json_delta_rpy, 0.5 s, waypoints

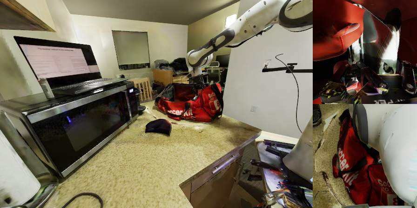R 489 -213 133, -35 7 -94, -92 18 35, 64. Camera 347 613 408, 54 -76 -37, -83 -55 -7

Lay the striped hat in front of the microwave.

{"arm": {"position": {"x": 84.5, "y": -3.3, "z": 78.6}, "rotation": {"roll": -1.5, "pitch": -7.8, "yaw": 2.2}, "grip": 0.29}}
